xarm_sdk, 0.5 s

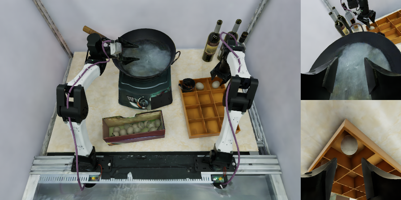R 451 -380 72, 15 -14 -98, -71 -71 -1, 51. L 484 71 284, 5 -100 2, -88 -6 -47, 57. Camera -154 -25 959, 48 3 -88, 0 -100 -4
right.set_servo_cartesian([450.5, -379.9, 72.0, -179.5, -11.7, -45.1])
right.set_gripper_position(494)
left.set_servo_cartesian([483.6, 70.8, 284.1, -88.0, -62.2, -178.6])
left.set_gripper_position(558)

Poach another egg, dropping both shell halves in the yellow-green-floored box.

right.set_servo_cartesian([448.3, -377.9, 40.7, -180.3, -11.3, -42.7])
right.set_gripper_position(486)
left.set_gripper_position(561)
